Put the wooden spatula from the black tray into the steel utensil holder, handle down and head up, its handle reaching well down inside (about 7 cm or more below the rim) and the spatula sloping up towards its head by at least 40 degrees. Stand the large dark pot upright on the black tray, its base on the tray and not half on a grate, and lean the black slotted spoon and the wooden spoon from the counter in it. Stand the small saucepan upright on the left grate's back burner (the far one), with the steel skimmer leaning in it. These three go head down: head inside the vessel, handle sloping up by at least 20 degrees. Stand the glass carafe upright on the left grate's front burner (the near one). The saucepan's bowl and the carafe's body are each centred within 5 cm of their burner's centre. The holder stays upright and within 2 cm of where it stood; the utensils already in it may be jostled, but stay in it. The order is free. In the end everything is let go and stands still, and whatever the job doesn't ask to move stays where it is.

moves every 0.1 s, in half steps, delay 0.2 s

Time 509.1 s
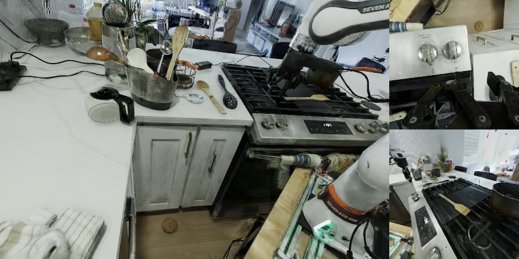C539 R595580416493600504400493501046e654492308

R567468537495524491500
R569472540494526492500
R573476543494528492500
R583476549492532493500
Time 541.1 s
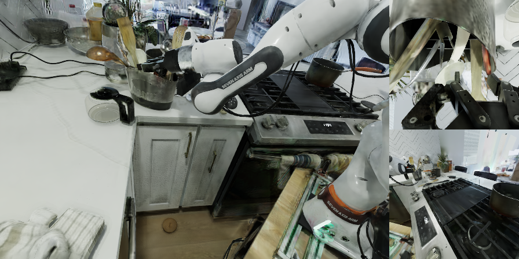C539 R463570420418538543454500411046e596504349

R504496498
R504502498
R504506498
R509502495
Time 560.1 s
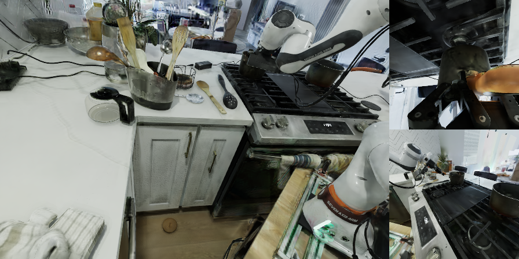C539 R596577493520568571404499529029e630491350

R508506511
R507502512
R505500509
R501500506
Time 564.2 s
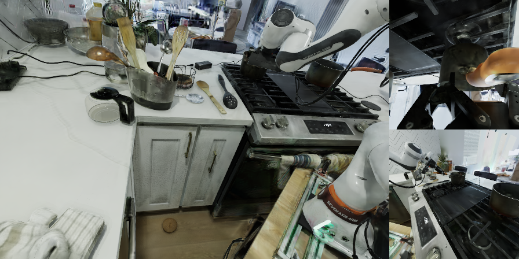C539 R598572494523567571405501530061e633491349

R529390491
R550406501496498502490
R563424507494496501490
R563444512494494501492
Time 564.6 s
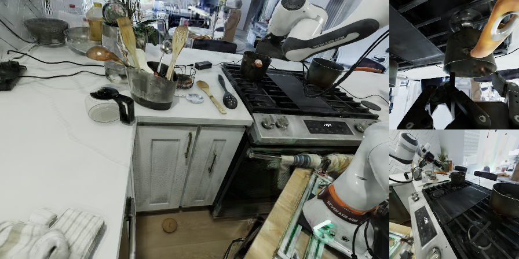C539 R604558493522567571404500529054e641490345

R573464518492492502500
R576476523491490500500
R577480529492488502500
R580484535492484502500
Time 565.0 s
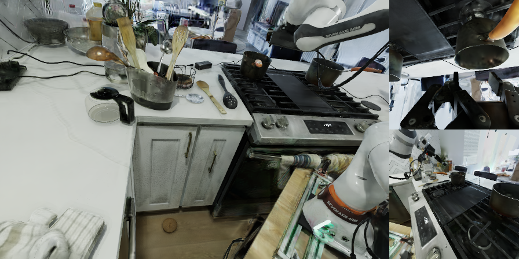C539 R616553494520571568403502526050e648489343

R579486537493484504500
R581486538493482504500
R554486533496488502500
R552484534498486501500
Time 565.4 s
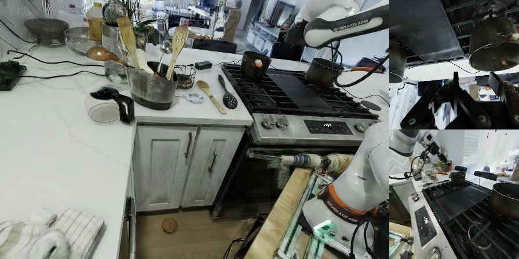C539 R631553498514575565402502518050e651490343

R551486536496486500500
R563486541496484500500
R553482540499488498500
R557478542499490498500
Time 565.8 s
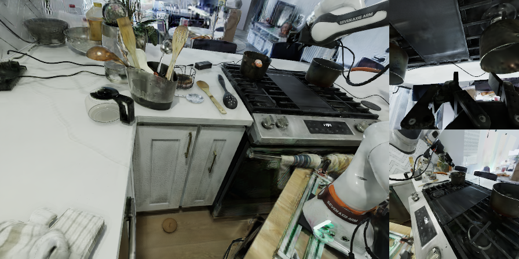C539 R640553499508578562401501512050e652490344

R560478545498488496500
R563480546495490496500
R555472543501492493500
R535464536503496489500
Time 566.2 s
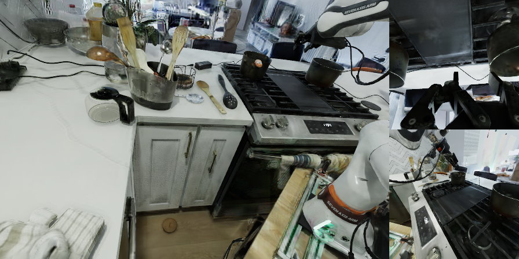C539 R651556503499581558400497503050e649490347

R540460537501496486500
R556466538496494488500
R582472540492490489500
R572480537493494488500
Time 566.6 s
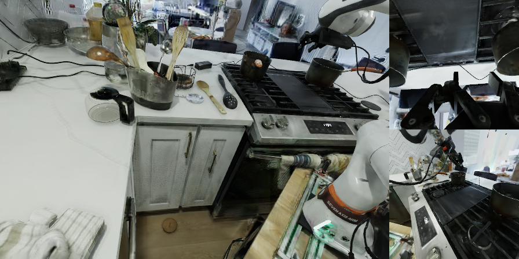C539 R657553505497581559400497499050e641491351

R571488539492492489500
R568490543491490491500
R575492548490488494500
R563492546492490493500
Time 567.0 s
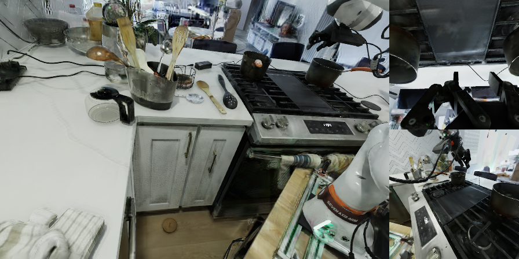C539 R669552507496583555400499494050e634494358

R566498548492492493500
R567502553490490494500
R576506557491488496500
R561508551493492495500
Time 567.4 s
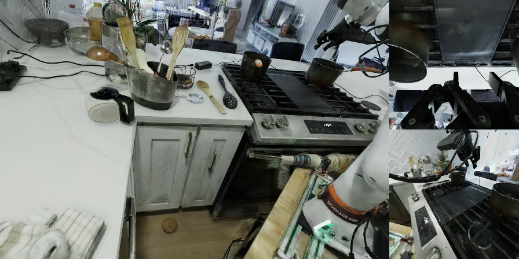C539 R681550510492586551401499487050e635499368

R568514555493494495500
R564518557493494495500
R563520559494494497500
R556522554494496497500
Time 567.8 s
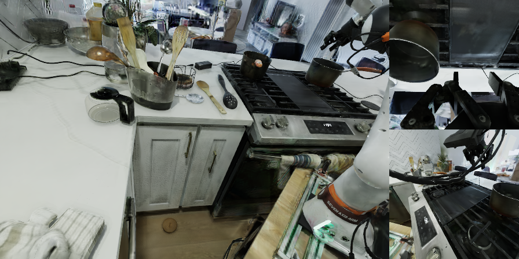C539 R691551513491587549401499484050e638503376

R548524552495498496500
R538524550
R530522548
R525520543
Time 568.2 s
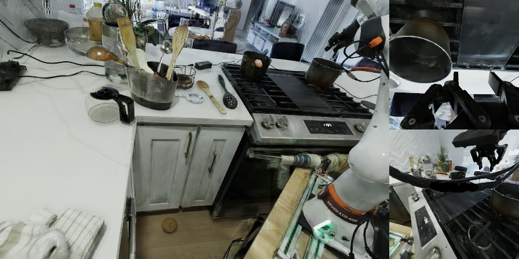C539 R699552517491588547402499482050e643509383

R521520539
R516518535497498499500
R513520534
R512520532
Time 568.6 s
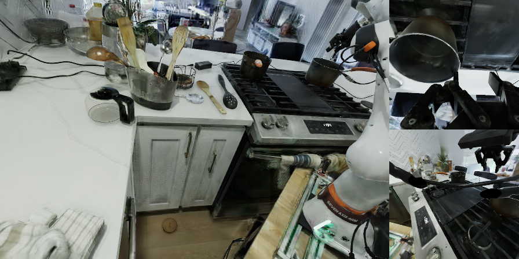C539 R704553520492588547402500482050e646513387

R514520531
R511520530
R505518527
R500518525
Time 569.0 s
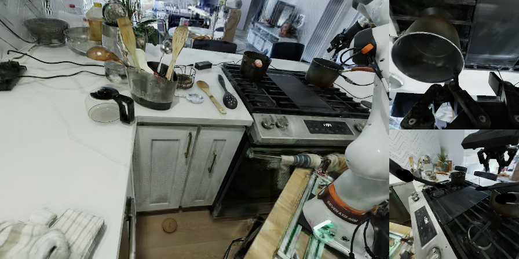C539 R706554521492588547402500482050e648515389

R496516522
R494516523
R495516521
R499514519
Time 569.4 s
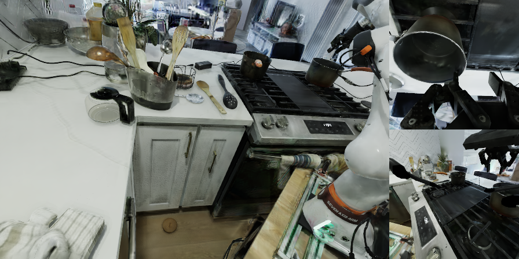C539 R706555522491588546402500481050e649516390

R500510513
R500502509
R499496503
R497494499
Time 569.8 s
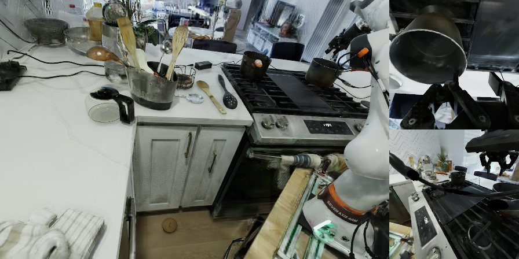C539 R706557524491588546402501480050e650518392

R496494497
R498496496
R498498496
R500500496
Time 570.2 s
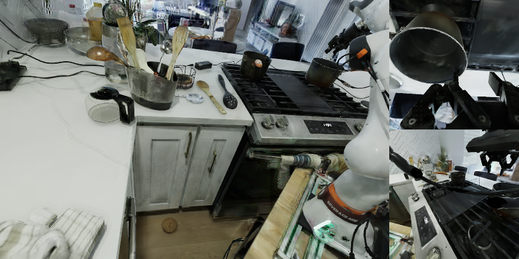C539 R706556524492588546402501481050e651519392

R500500496
R500500496
R498500496
R498500496
R498500496
R498500496
R498500496
R498500496
R498500496
R498500496
R498500496
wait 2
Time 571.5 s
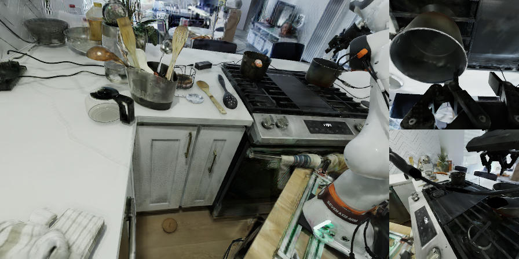C539 R706556524491588546402500482050e651519392

hold
hold
hold
hold
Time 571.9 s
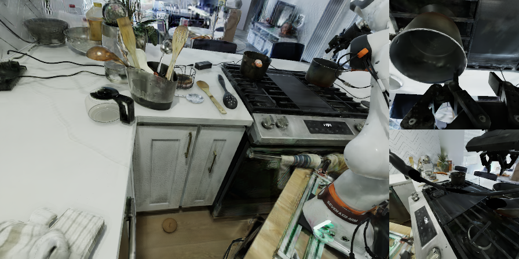C539 R706556524491588546402499482050e650518392

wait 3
R502508504
R500514509
R497534520500500496500
R496550531501500493500
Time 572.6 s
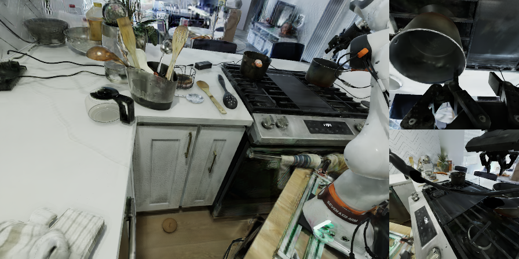C539 R705557524491588546402499481050e650519392

R498570547503500489500
R499584557504500486500
R503590562503500485500
R507590560503500485500
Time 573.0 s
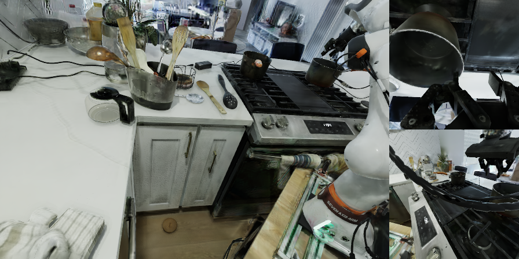C539 R702565528492589546402501481050e649521394

R511578555504500486500
R516566551503500489500
R517550545504500491500
R516540543505500493500
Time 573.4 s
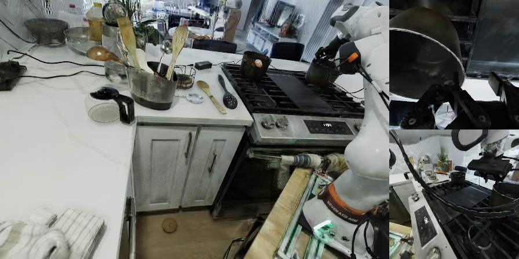C539 R701577533495589545402504481050e647525397

R517528541506500494500
R518522538507500496500
R519516535505500497500
R520512533505500497500
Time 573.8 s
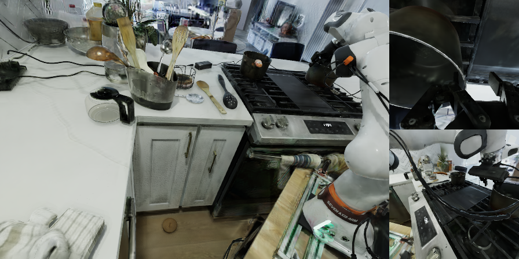C539 R701581535496589545402505481050e648528399

R519510531505500497500
R516510530505500497500
R515508528505500497460
R514508526506500499460
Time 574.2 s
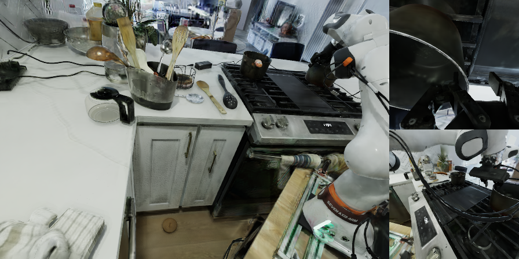C539 R701582535496589545402506481049e648529400

R514506526506500499460
R516506526506500499463
R510506524504500500474
R501504522504500500483
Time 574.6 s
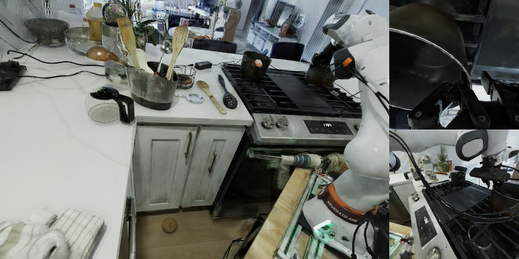C539 R703582536497589545402506481017e649530400

R493498517504498498493
R491498509
R494498506
R496498502
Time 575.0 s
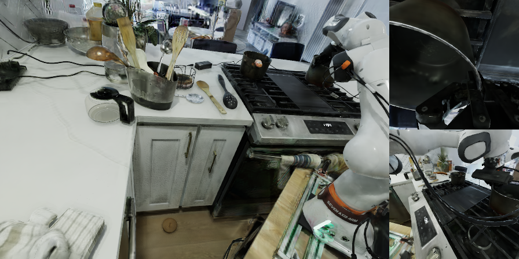C539 R703583539497588547402507481004e651533401

hold
hold
hold
hold
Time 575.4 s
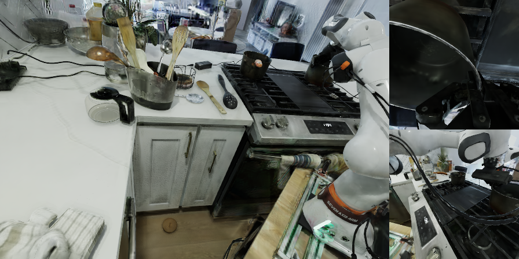C539 R703583539497588547402507481004e650533401

R501494497
R501490497
R498478496501502497497
R497466495502502495497
R492450489501502493497
R488436482502502490497
R486426474502502492497
R486420465501504493496
R491424462502504495496
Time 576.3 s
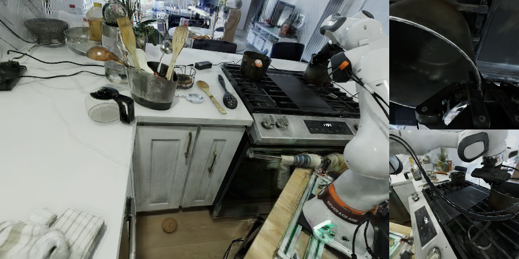C539 R699581540498588547403509480004e648532401

R495432462
R504446464
R508456468
R512462471
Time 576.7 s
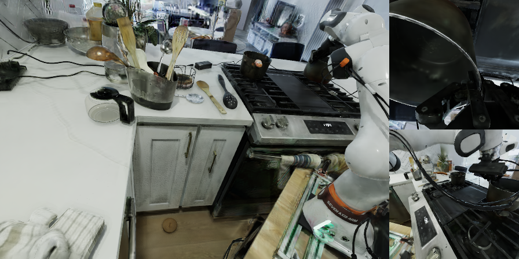C539 R697576538499588548403509480004e646529400

R511462474
R512460476
R510458476
R507460478
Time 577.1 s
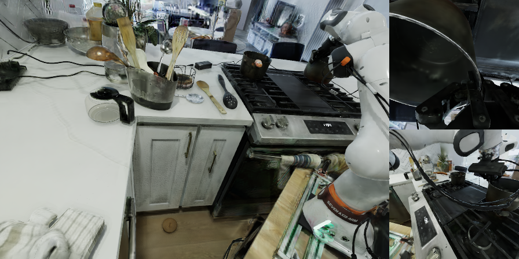C539 R697576537499588547402510480004e645527399

R504468482
R502480487
R502494495
R503504501
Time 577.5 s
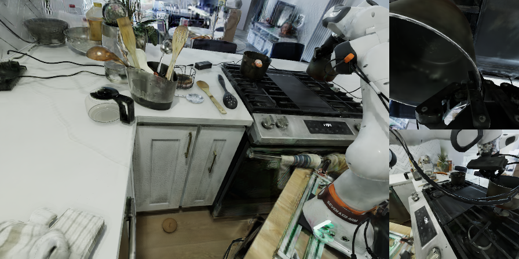C539 R698570534501588548402511481004e644524396

R501508506
R500508509
R500504509
R502502508
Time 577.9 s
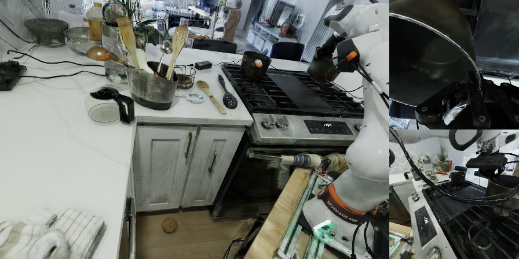C539 R698571534501588548402511482004e643523396

R502502508
R504502507
R504502507
R502500508
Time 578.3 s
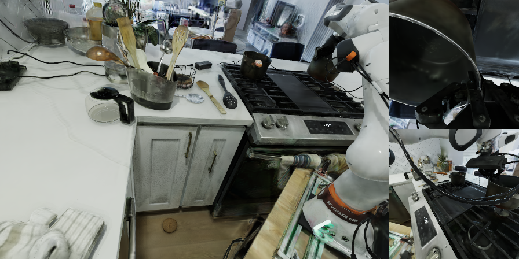C539 R698571534501588548402511482004e643523396

R501498506
R503496505
R505496504
R504496503
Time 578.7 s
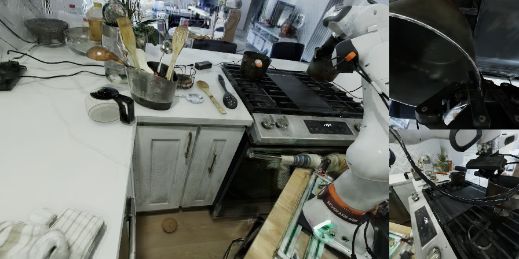C539 R698572535501588548402511481004e643523396

hold
hold
hold
R496502497
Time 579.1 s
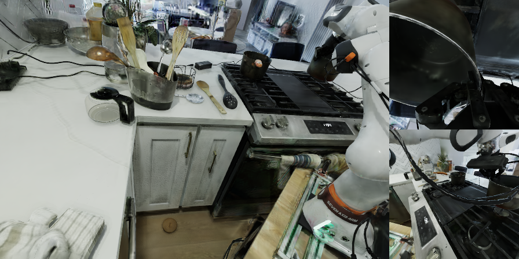C539 R699571535502588548402512481004e644524396

R496502497
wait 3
R494500492
R486500487
R470502473
R453502459
R436502439
R423498423
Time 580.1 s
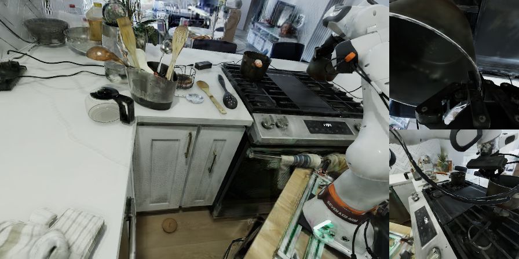C539 R697572535501588548403512481004e642522395

R431498421
R426500412
R427504405
R436508409
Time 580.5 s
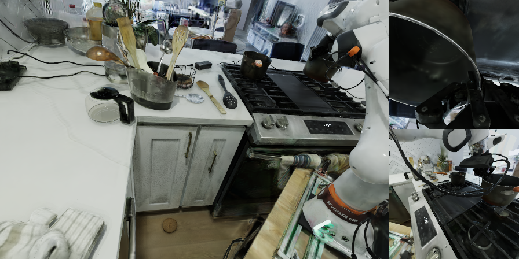C539 R687571529502588548403513481004e635515389

R430508406
R424510404
R430510410
R423512407
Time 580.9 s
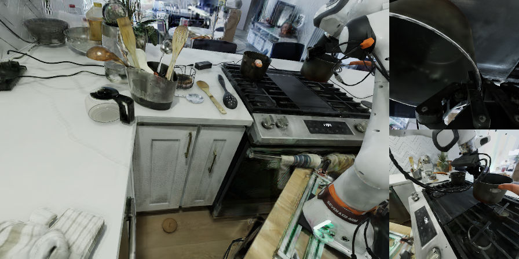C539 R678571521503588548403513482004e630507380

R421512406
R428512411
R424518409501496506496
R422522408501496506496
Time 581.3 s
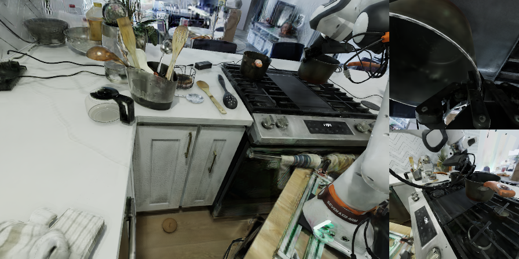C539 R669570513504588547403514483004e628500370

R435524419501496506496
R432532423502496508496
R436538427500494509496
R443540435502494508496
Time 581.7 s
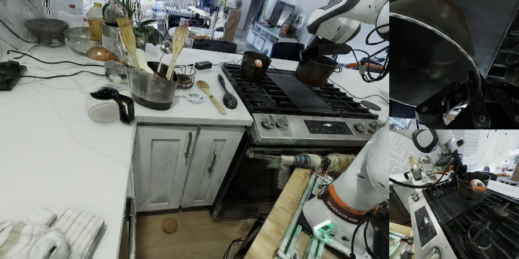C539 R659571504505588547402515484004e632494359

R449544443502494508496
R456544451502494508496
R462544459501494506496
R468540465500494504496
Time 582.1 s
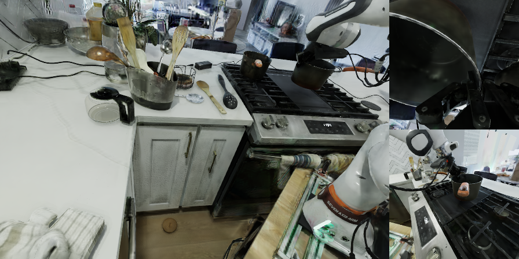C539 R655575499504588548402513484004e636492354

R472536469500494504496
R474534473500494504496
R476534476502494504496
R476532476502494504496
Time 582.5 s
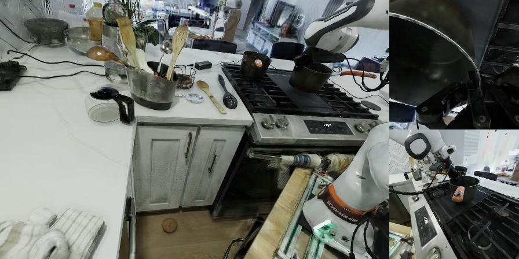C539 R653579497504588547402513483004e637492353

R477532478502494504496
R478530480500494504496
R479526482500496504496
R480522483500496504496
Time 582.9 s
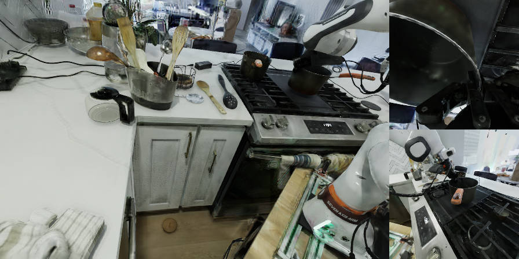C539 R653581496504588547402513483004e637492353

R481518485502496504496
R479518486502496504496
R481518485502496504496
R481518485500494504496
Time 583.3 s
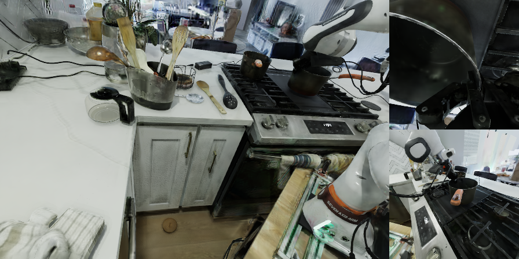C539 R653581496504588548402513483004e637492353

R483516484500496504496
R487510489500496504496
R494502492
R498498496
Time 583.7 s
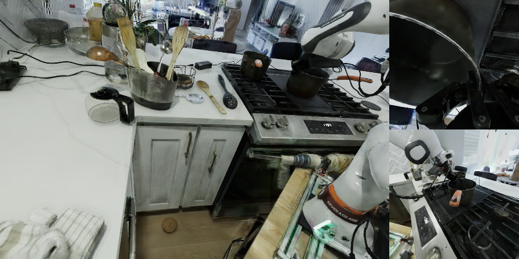C539 R650584494503588547402513482004e637492353

R503496501
R504496503
R504498503
hold
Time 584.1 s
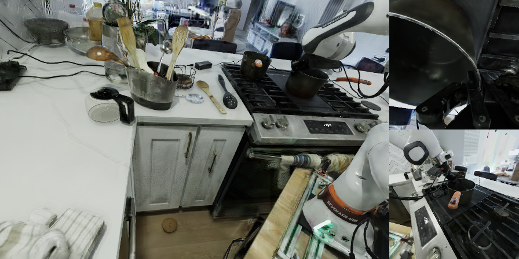C539 R650583494501588548402511482004e638491352

hold
hold
hold
hold
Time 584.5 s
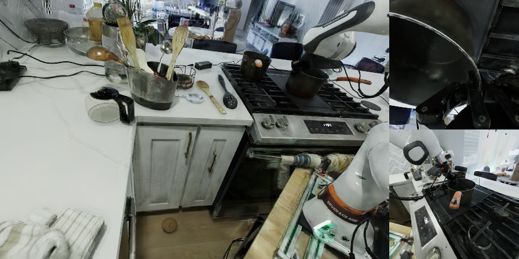C539 R650583494500588548402511481004e638491352

hold
R501500502499500498540
R501500502499500498540
R501502502499502498539
R502512495497502499529
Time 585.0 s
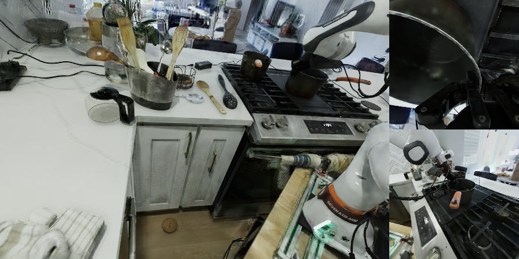C539 R650582495500587549403512480016e638491352

R502520490496502500520
R501522488496502500510
R501520488
R500516491
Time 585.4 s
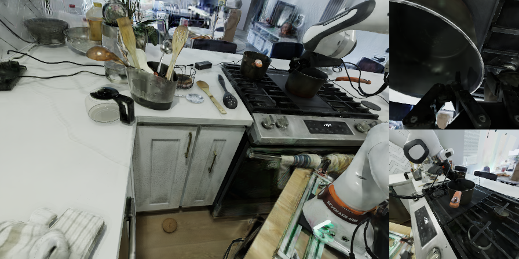C539 R650581495501587549403512480046e638491352

R500508496
hold
hold
hold
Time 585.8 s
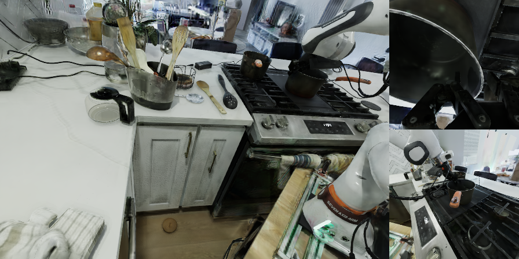C539 R650583494501588548403512480046e638491352

hold
hold
R501492497
R500484496
R500464491
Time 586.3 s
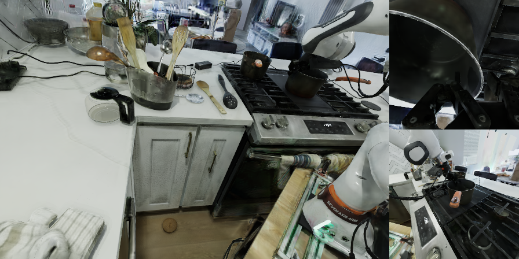C539 R650583494501588548402511481046e638491352

R500444487
R490414476
R481394465
R463378452
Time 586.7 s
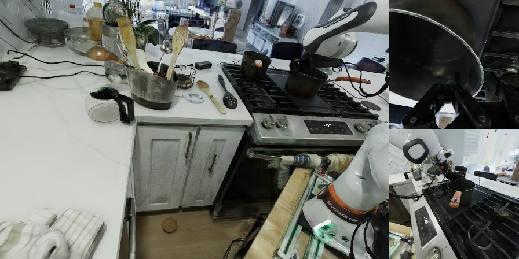C539 R651580493504588548402513483046e642491349

R453370441501496506500
R433376434498498505500
R420386431495500503500
R414414437491502500500
